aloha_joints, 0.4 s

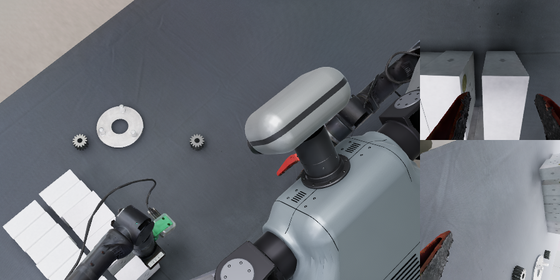R joints -11 115 -26 -61 -37 -67, 156 -96 102, 6 80 -60, 32 55 77, 91. L joints -24 110 -32 19 87 8, 246 321 118, 0 1 -100, -100 -5 0, 54. Camera -81 399 1390, 32 -28 -90, -66 -75 0
[-0.421, 1.922, -0.562, 0.333, 1.517, 0.142, 0.59, -0.194, 2.015, -0.458, -1.056, -0.639, -1.165, 1.00]

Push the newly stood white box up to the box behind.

[-0.372, 1.777, -0.444, 0.495, 1.473, 0.149, 0.58, -0.194, 2.015, -0.458, -1.056, -0.639, -1.165, 1.00]
